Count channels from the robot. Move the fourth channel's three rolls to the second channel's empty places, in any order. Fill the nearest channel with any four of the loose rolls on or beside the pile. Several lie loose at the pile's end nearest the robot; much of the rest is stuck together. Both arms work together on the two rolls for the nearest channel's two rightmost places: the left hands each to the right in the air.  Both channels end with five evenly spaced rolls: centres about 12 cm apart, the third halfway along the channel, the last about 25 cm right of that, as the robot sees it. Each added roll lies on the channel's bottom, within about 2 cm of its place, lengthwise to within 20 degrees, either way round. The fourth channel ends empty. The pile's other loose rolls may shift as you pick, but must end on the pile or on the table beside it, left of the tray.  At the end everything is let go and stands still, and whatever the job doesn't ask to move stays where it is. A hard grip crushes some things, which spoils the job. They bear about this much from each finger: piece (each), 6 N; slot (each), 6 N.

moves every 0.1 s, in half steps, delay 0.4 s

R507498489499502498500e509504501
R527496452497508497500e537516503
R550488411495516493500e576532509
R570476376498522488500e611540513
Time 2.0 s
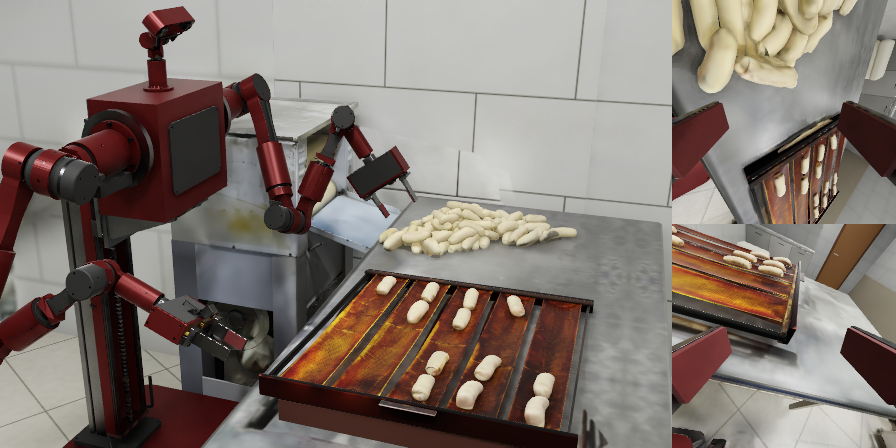C520 R454687581587538468479469407092e324701601 L547683773555581480575442469091e473687758

R583470355500524487500e644540515
R595468348503524486500e673532518
R608468354507522485500e692516519
R619470371513516484500e703494519
R634470400518508485500e706472520
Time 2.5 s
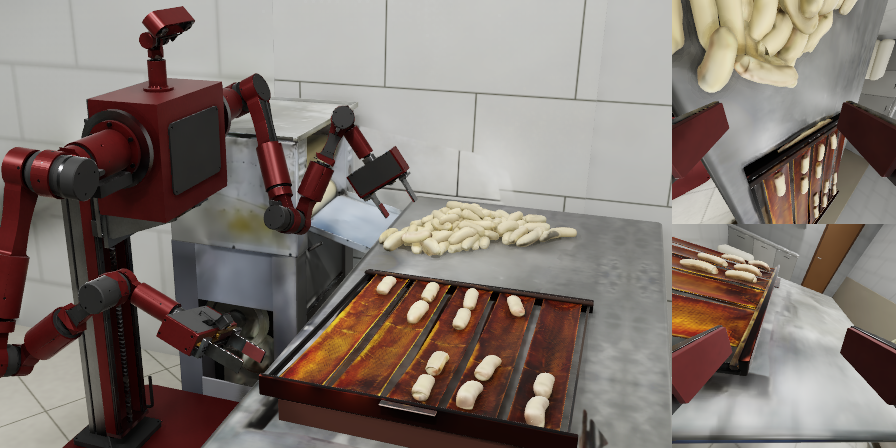C520 R465684561584532457467468411092e341706604 L547683773555581480575442469091e473687757

R649470435519500487500e701450524
R661462473519494487500e687432527
R664454506517488487500e663420527
R655446533513482489500e637416524
R634446545511482490500e606424523
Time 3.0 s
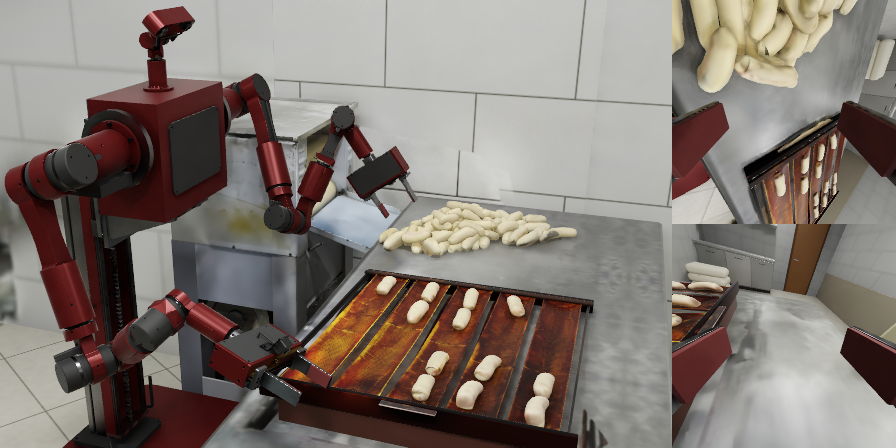C520 R496677529581526448452481415092e389706610 L547683773555581480575442469091e473687757

R603452543508486493500e576438517
R562468529503490497500e544462509
R523486511e516484503
R504498501
hold
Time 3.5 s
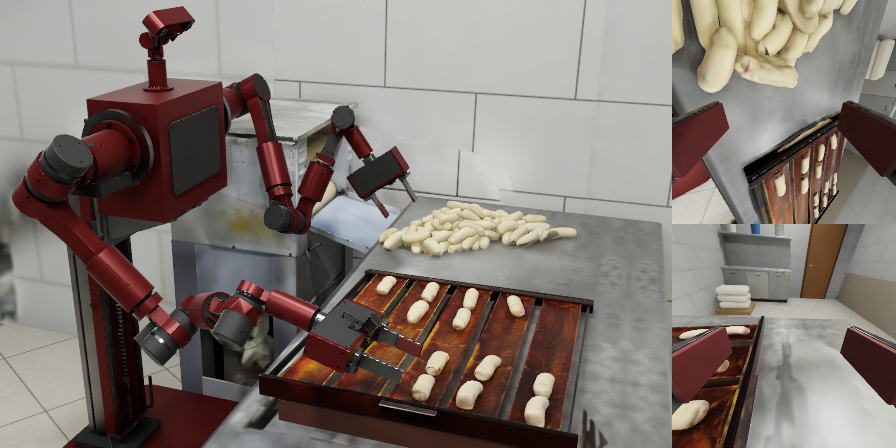C520 R533665533589524462462495408092e426688616 L547683773555581480575442469091e473687757

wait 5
R507506502501498502500e503496497
R524522506503492508500e510490486
R543542512504484516500e518478472
R556558520503476520500e525468459
R560564531503468525500e529458451
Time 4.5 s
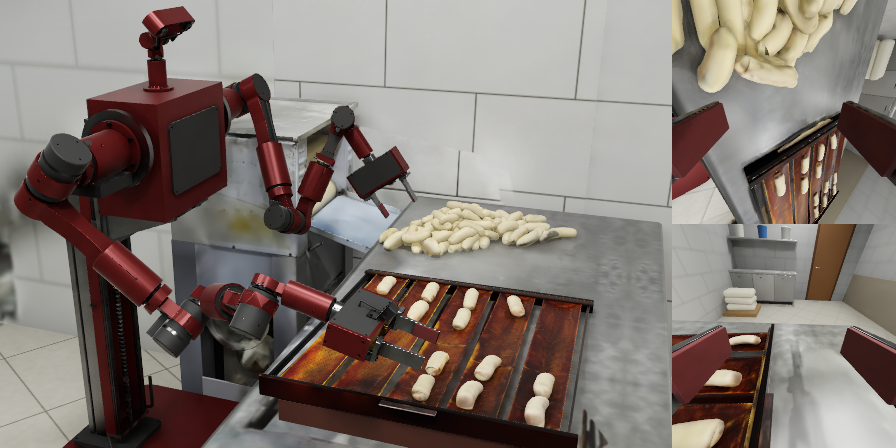C520 R539663536591523465465496407092e431683617 L547683773555581480575442469091e473687757

R558566543505462526500e530450442
R551558552505460526500e529444438
R541550560506458523500e527440441
R527536562508458521500e524440442
R516522562506460517500e519444448
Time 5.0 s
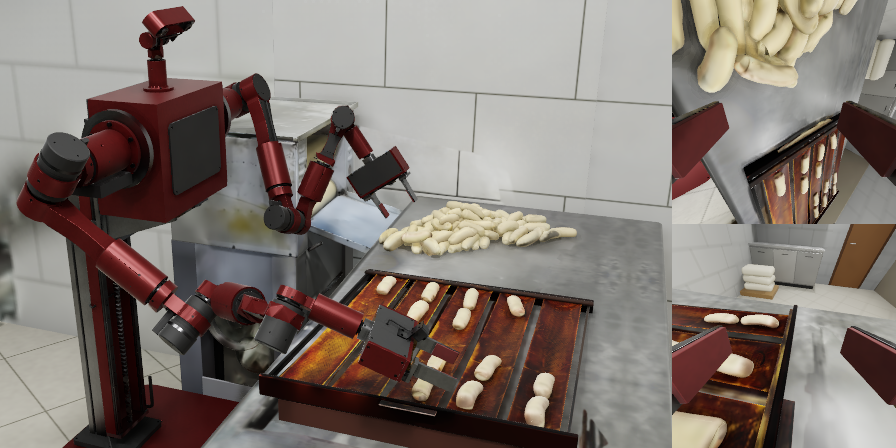C520 R552677542591540485486495401092e436676608 L547683773555581480575442469091e473687757

R507512555505466513500e514450457
R501504544505474509500e508464469
R497500527504484505500e505480483
R499500509e502494495
hold
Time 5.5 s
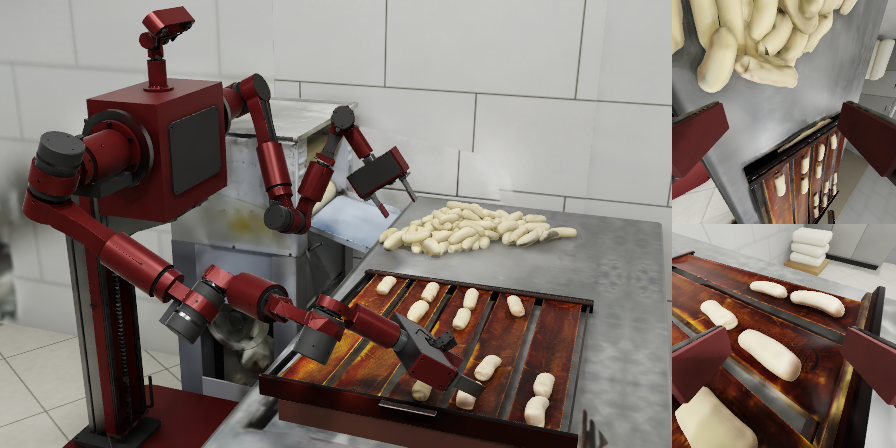C520 R560688557581556518522500402092e442662594 L547683773555581480575442469091e473687757

hold
hold
hold
R498518501e496510501
R497554499e489520498
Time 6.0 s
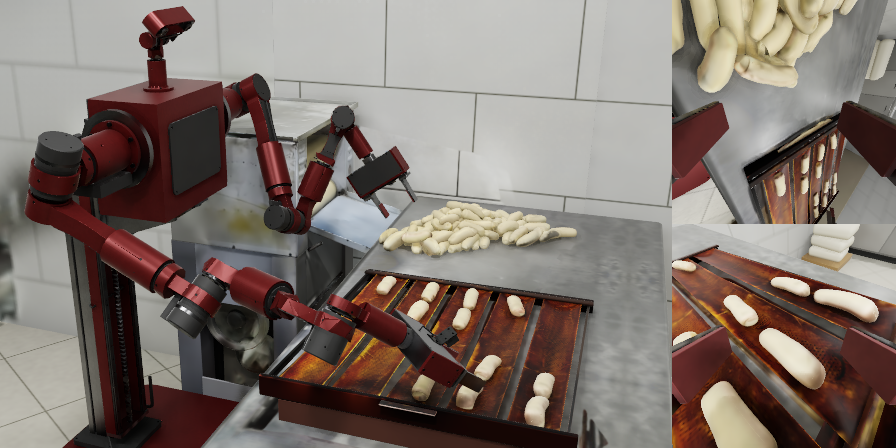C520 R560689564575559530534504406092e443657590 L547683773555581480575442469091e473687757

R497564497e486522497
R496536499e492514501
R498508501
hold
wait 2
R499500503
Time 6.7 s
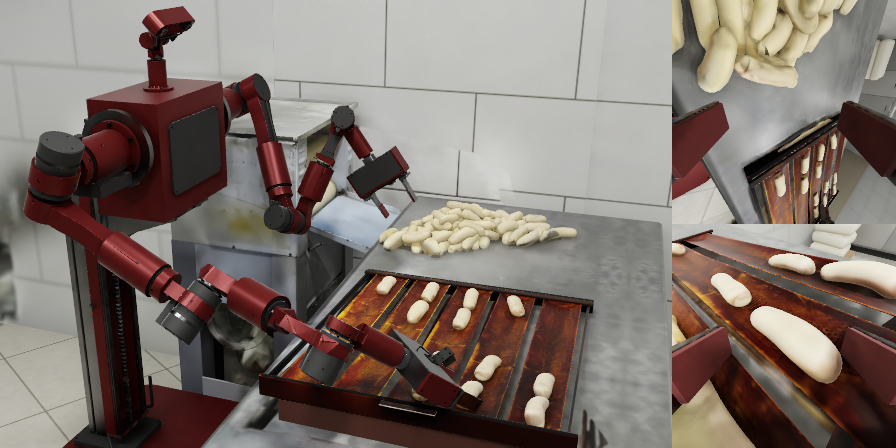C520 R559699564575559530535504406092e441660589 L547683773555581480575442469091e473687757

R498500507
R491500516
R485500523
R484500525
R489500517
R489500517
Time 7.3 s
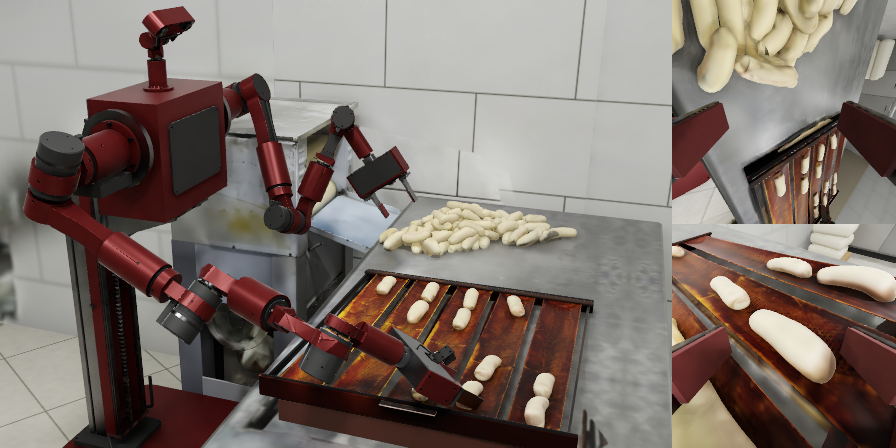C520 R559697563576559529534503406092e441660590 L547683773555581480575442469091e473687757

R485498518
R485500523
R486500520
R493500511
R493502511
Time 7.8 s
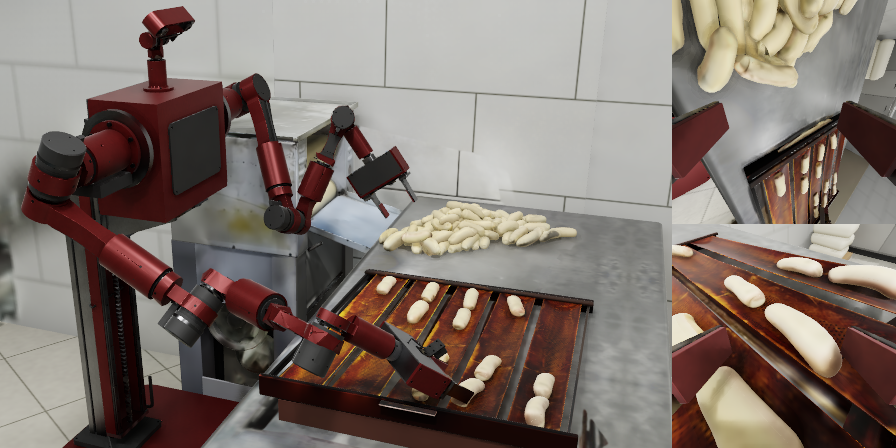C520 R556697568576558529534503406092e441666597 L547683773555581480575442469091e473687757

R491500512
R490502514500500500500
R490502514497500499500e487522511
R492500514e488520509
R491500510497500499500
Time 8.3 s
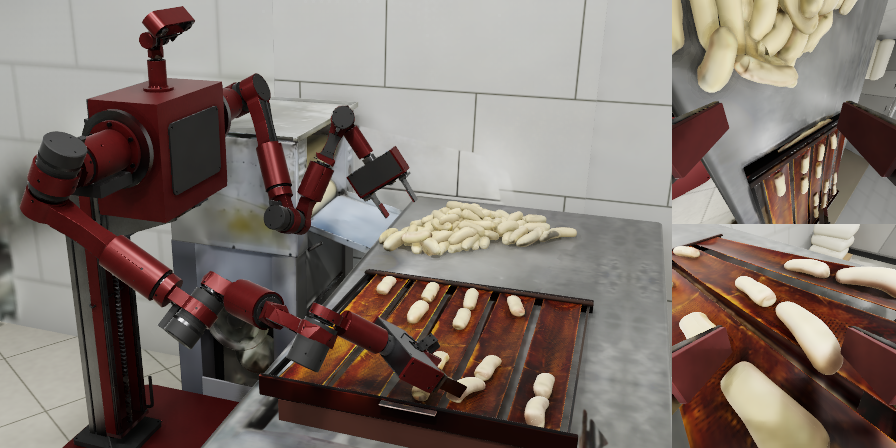C520 R553696571576558529534502406092e440669601 L547683773555581480575442469091e473687757

R493500509497500499500
R496502508
R501486497
R504468488497500499500
R504478492
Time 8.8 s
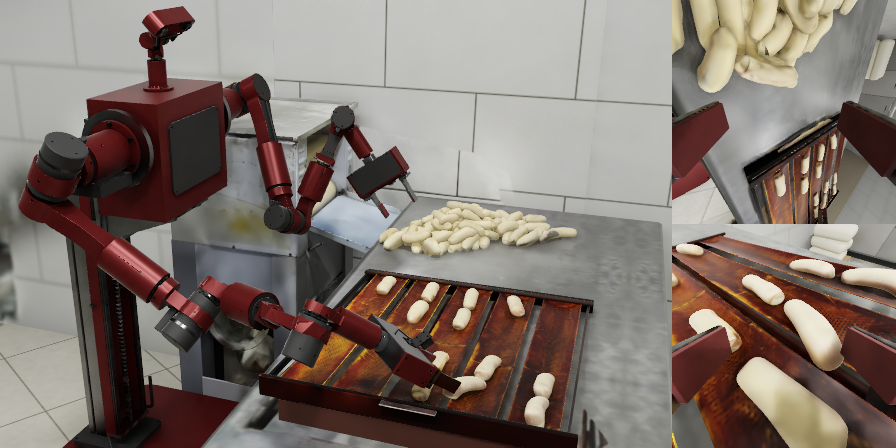C520 R551696574577558527534500406092e438673604 L547683773555581480575442469091e473687757

R501494497
hold
hold
hold
R504502499501498502500e504494492
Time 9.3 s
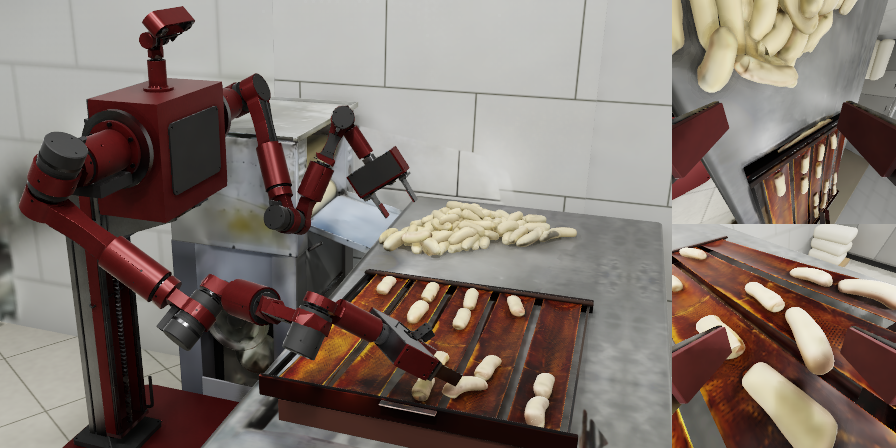C520 R552692574577558527534499406092e439672604 L547683773555581480575442469091e473687757

R514508493499496503500e507482478
R524514485498494505500e512468464
R532516482498492507500e516452451
R532514484498490505500e516444445
R527512488498490505500e512444445
R521508492498490505500e509446448
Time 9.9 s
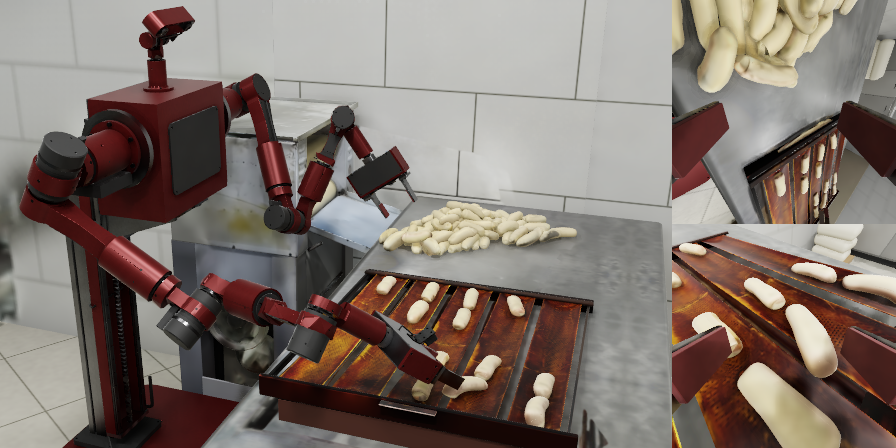C520 R553695573575559529537500407092e440669601 L547683773555581480575442469091e473687757

R513504495499492503500e506454459
R508500497499496503500e504472475
Re500488489
hold
hold
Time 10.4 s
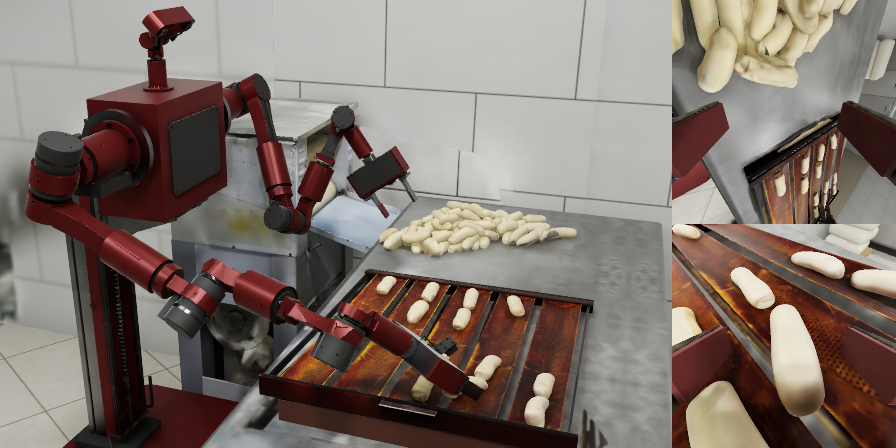C520 R560698571569564535545500411092e443657588 L547683773555581480575442469091e473687757

hold
hold
R500500500500500500460
R500500500500500500460
R500500500500500500462
R500500500500500500475
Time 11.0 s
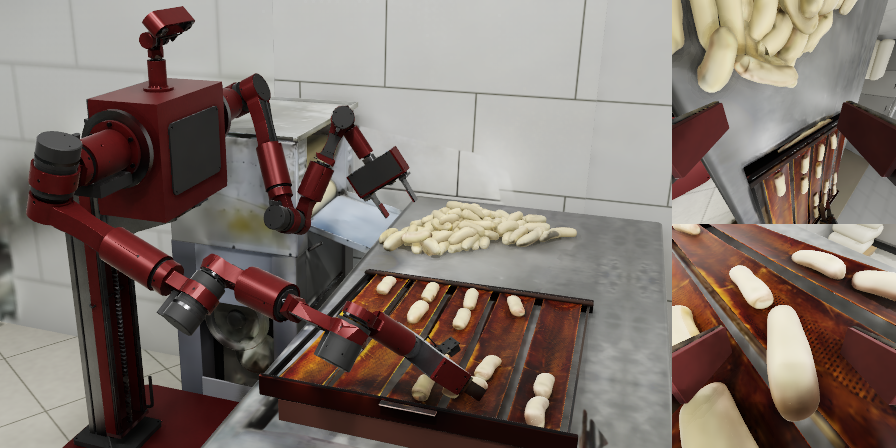C520 R561698571568565535546500411092e443653586 L547683773555581480575442469091e473687757

R500500500500500500491
hold
hold
hold
hold
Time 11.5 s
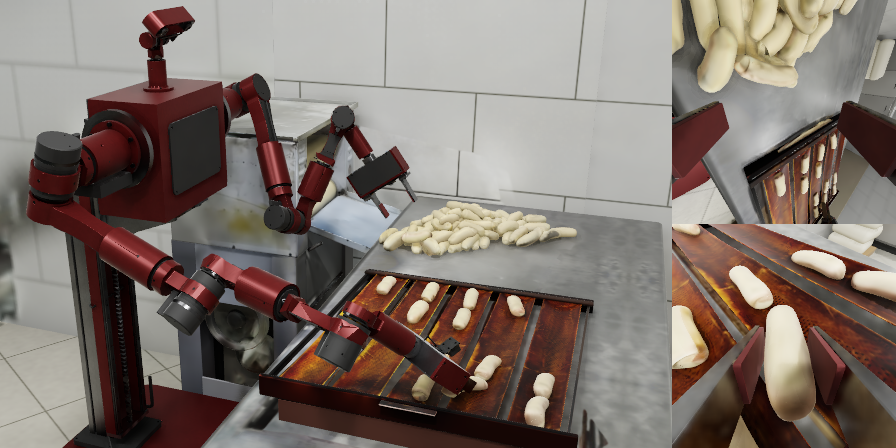C520 R561698571568565535546500411034e444653586 L547683773555581480575442469091e473687757

hold
hold
hold
R490456502
R482410504
R490438502
R498486505
R500500500
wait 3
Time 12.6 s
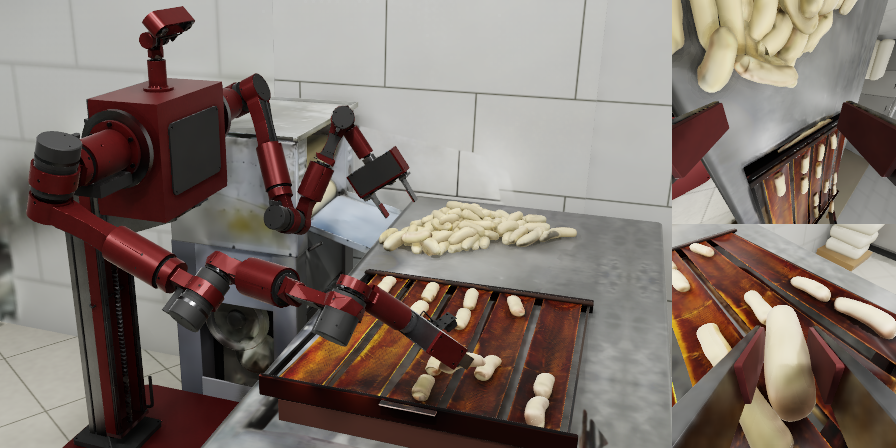C520 R559686571568564535546499411033e445653589 L547683773555581480575442469091e473687757

hold
R495500510500496500500e501502504
R480504533497482499500e504506516
R460508559496468499500e507508531
R440512582496458501500e510512545
R423518592498452501500e509514552
R410522593504450499500e508516557
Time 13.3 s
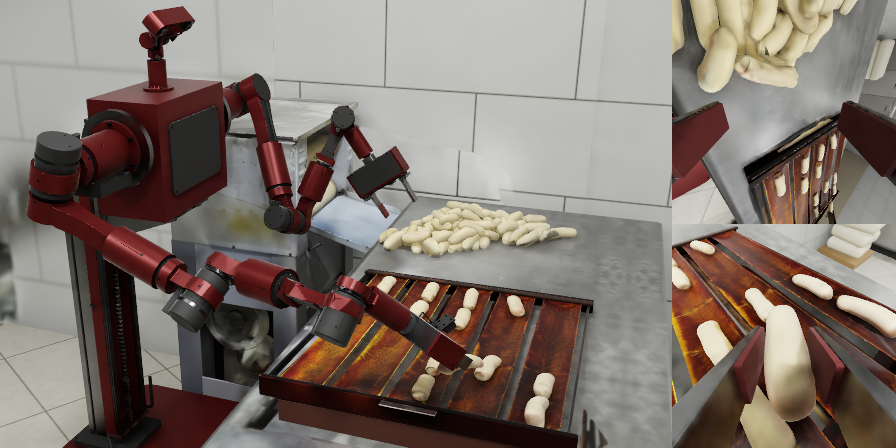C520 R558687572567565536549499413033e445654590 L547683773555581480575442469091e473687757

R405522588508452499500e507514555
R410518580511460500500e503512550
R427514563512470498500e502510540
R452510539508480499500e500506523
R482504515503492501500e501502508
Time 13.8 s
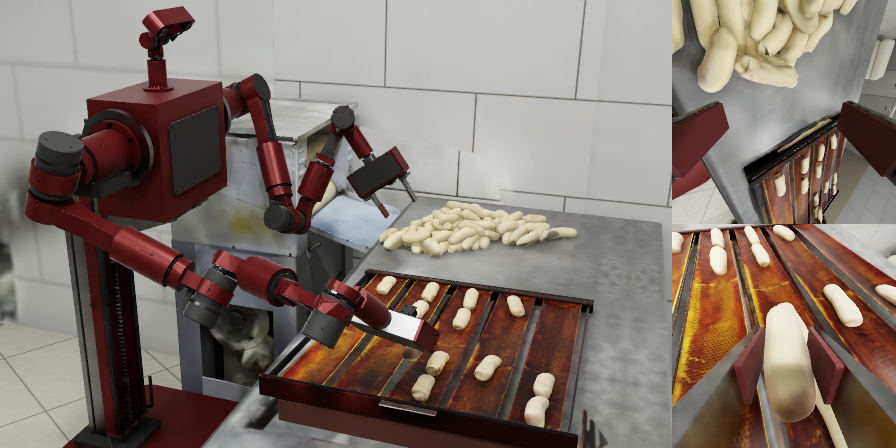C520 R541690591550565557577496437033e447657600 L547683773555581480575442469091e473687757

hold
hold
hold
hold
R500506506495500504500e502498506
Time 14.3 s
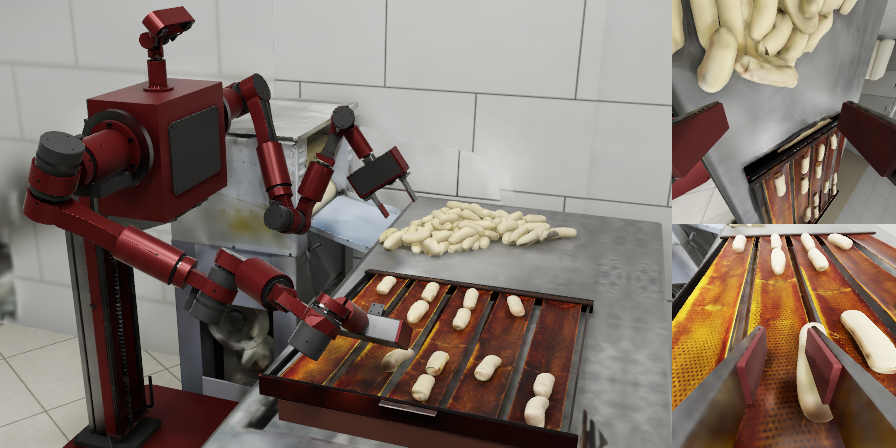C520 R525694604535561572590500457032e448659609 L547683773555581480575442469091e473687757

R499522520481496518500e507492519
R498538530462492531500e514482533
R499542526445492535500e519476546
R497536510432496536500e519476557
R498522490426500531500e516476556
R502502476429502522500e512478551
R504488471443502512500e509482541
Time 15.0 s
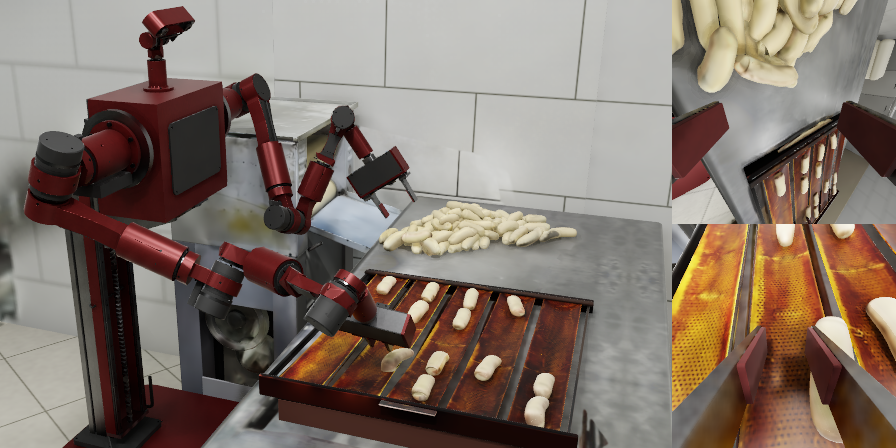C520 R524699608524574563591505459031e449657612 L547683773555581480575442469091e473687757

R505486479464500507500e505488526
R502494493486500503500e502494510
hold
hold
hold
